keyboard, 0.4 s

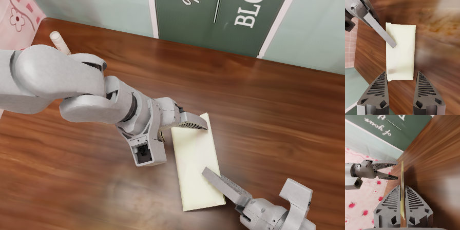R 89 693 98, -70 35 62, 50 86 7, 15. L 25 682 196, 45 89 8, -88 45 -15, 105. Camera 745, 0 94 33, 100 0 0

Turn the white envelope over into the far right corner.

R> a2 r12 l3 x15 L> d2 r39 s5 k2 j10
